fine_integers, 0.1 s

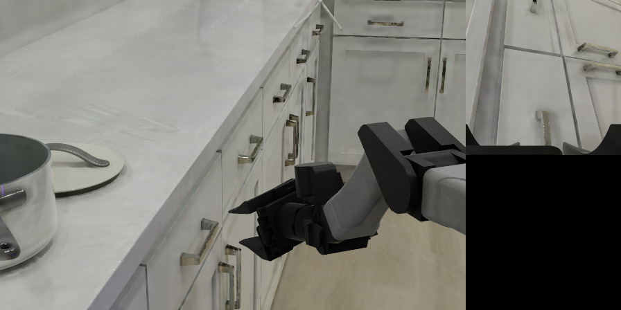R 704 51 -128, 94 15 -30, -26 -24 -94, 53. Camera -373 481 433, 87 -34 -35, -36 -93 0
70432,5101,-12769,-16648,11561,-10789,5323

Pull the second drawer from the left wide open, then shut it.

70131,3439,-13289,-17111,11547,-11130,5399
